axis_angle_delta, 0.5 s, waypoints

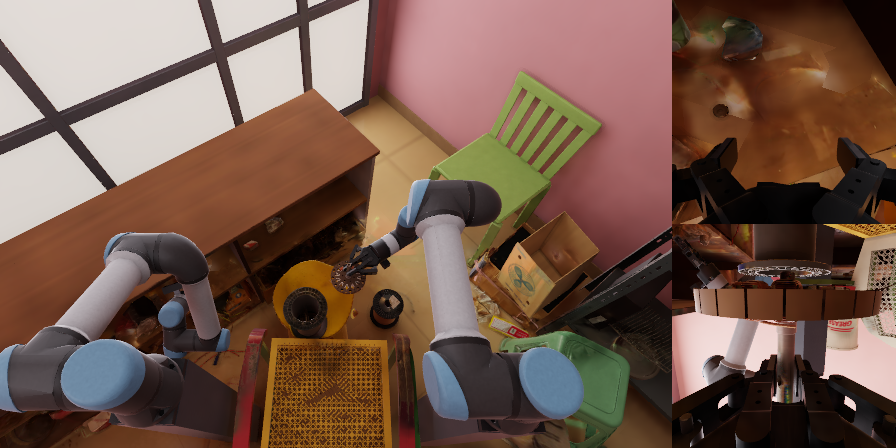R 445 -60 326, -57 82 0, -82 -57 1, 15. L 439 566 90, 59 12 -80, 34 -93 11, 85. Camera -123 -17 1588, 51 1 -86, 2 -100 0

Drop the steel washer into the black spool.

right position: 0.0 0.0 -0.1; rotation: 0.07 -0.94 0.32 0.4; gripper: 0.0
left position: 2.1 8.9 -1.6; rotation: 0.42 -0.07 0.90 19.8; gripper: 8.5
